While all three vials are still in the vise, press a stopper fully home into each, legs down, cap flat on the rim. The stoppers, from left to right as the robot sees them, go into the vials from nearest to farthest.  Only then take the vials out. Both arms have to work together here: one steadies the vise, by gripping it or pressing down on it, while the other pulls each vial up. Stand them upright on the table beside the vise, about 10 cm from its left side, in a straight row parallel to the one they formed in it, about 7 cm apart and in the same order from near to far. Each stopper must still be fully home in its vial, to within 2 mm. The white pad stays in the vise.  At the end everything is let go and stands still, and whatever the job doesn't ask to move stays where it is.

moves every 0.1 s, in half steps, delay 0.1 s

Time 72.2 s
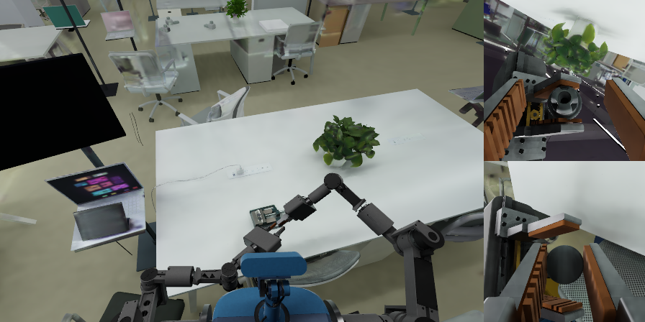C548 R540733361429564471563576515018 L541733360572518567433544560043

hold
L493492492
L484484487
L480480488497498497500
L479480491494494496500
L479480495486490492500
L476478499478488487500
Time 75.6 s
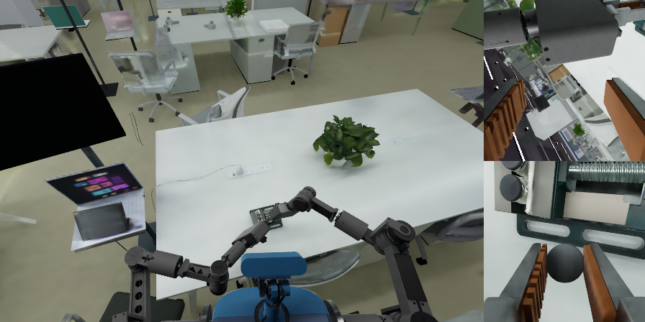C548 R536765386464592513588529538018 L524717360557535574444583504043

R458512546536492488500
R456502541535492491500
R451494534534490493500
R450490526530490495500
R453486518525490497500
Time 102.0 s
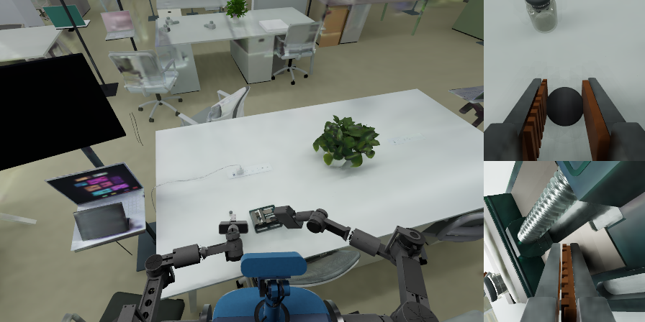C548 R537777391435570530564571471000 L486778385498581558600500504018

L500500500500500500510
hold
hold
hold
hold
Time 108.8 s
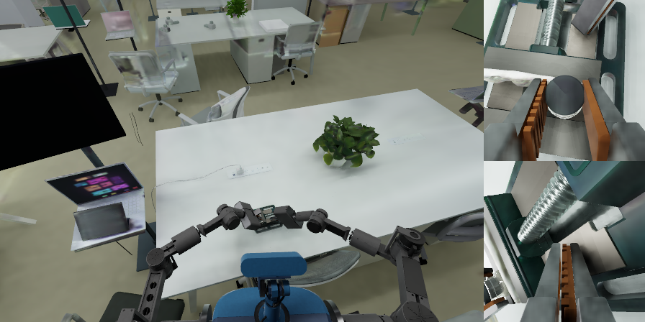C548 R537777391435570530564571471000 L522770388559576526541500409018

L498472501
L500462500
L493452498
L486448497
L491470499
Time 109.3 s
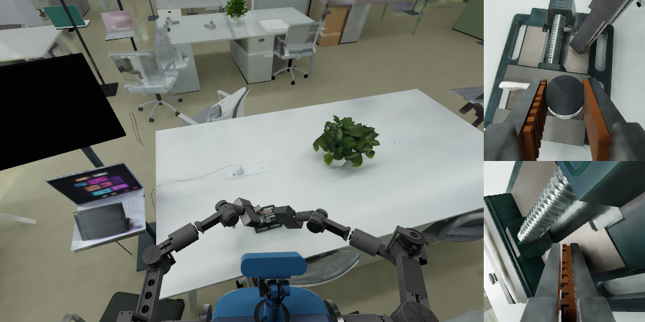C548 R537777391435570530564571471000 L521760388559576526541500409018

L498490501
hold
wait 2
L490506497500502500500
L470518488500506500500
L444534477500508500500
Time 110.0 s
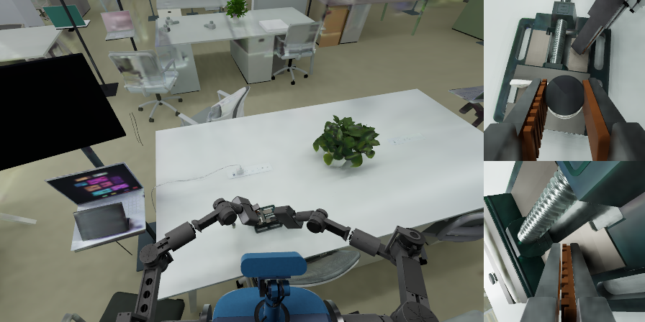C548 R537777391435570530564571471000 L519759387560576526540500408018

L423546461500512500500
L411550449500514500500
L412550440500512500500
L421544436500512500500
L440532444500510500500
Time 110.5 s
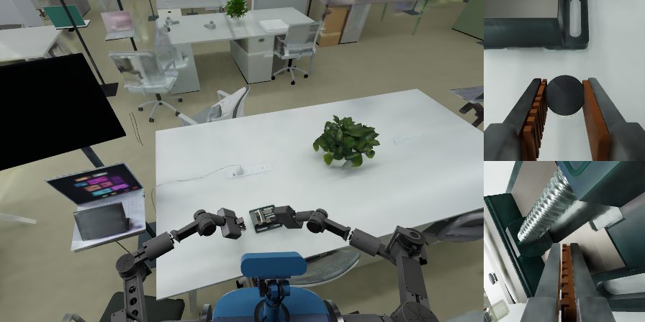C548 R537777391435570530564571471000 L497773372562577517526501404018

L463518465
L484506487
L496502500
hold
hold
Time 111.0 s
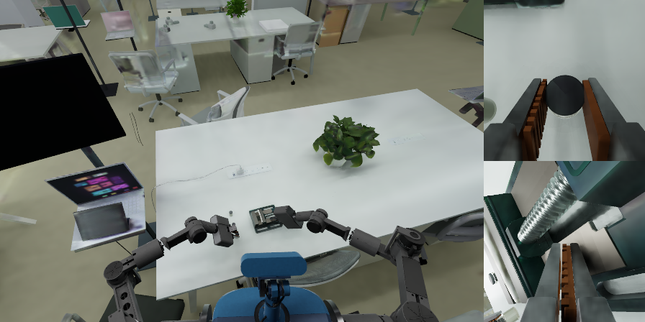C548 R537777391435570530564571471000 L492775368562576516525500403018

hold
L500506500
L500514500
L499516498
L501514497
L500510500
L501508502
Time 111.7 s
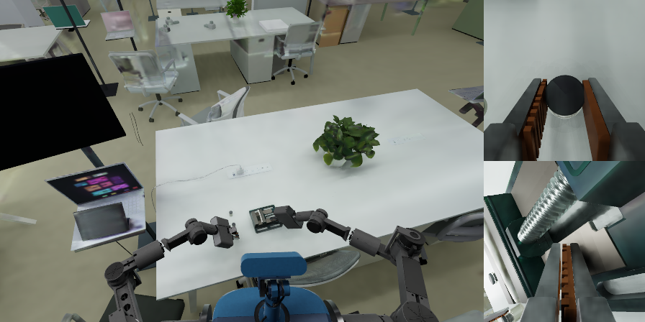C548 R537777391435570530564571471000 L492778367562576516525500403018

hold
hold
L500500500500500500514
L500500500500500500510
hold
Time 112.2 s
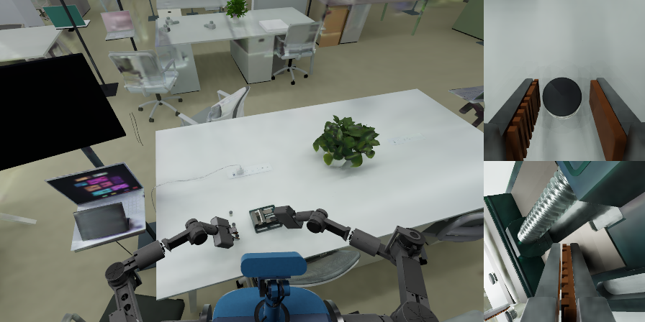C548 R537777391435570530564571471000 L492779368562576516525500403028

hold
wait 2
L497478499
L495458498
L489440498
L484430498
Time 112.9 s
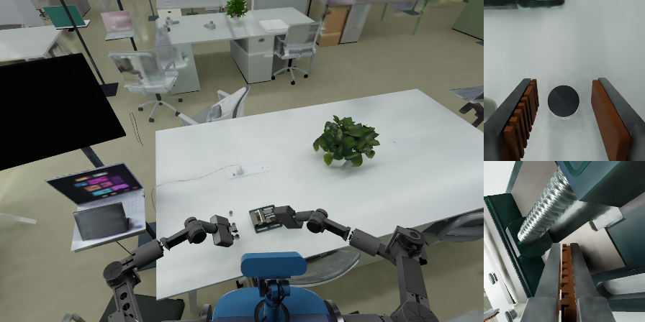C548 R537777391435570530564571471000 L492773368563576516525500403029

L480422497
L477416496
L486452497
L496488500
hold
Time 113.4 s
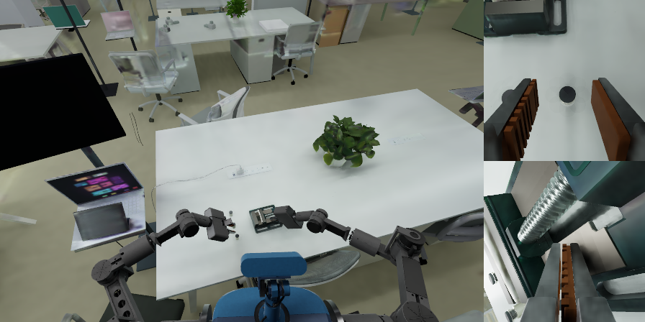C548 R537777391435570530564571471000 L488756367563576517525501403029

hold
R504482499
R506464498
R516452496500500500540
R523444493500500500540
R533436491500502500540
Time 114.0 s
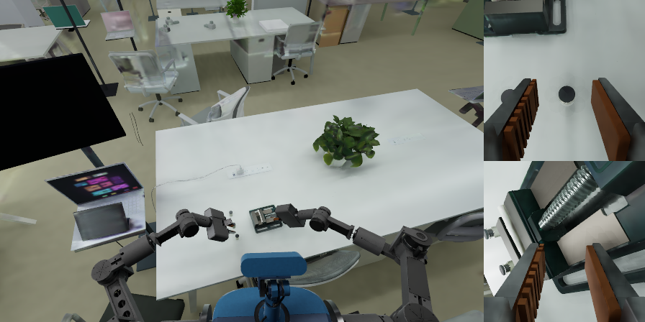C548 R540769389435571529564571471040 L488756367563576517525501403029

R538432487500500500528
R541432488502500499512
R540432487
R525460492
R509488501
